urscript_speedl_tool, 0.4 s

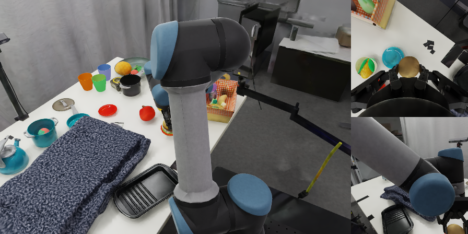R -27 803 935, 20 98 4, 10 2 -99, 58. Camera 892, 0 64 77, 100 0 0

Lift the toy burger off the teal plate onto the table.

speedl(in_tool([0.005, 0.050, 0.020, 0.00, 0.23, -0.09]), a=5)
rq_move(202)
